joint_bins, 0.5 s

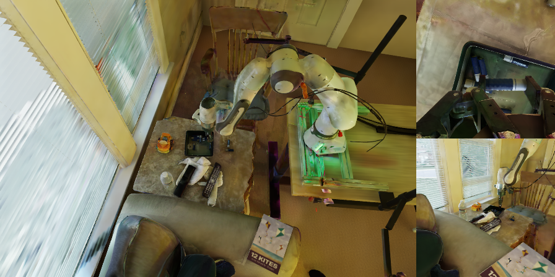R joints -8 47 5 -111 -10 159 -13, 593 -15 90, 0 1 -100, -33 95 1, 50. Camera 519 729 1494, 5 -46 -89, -100 -10 0

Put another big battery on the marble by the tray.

110 114 130 93 112 148 94 29
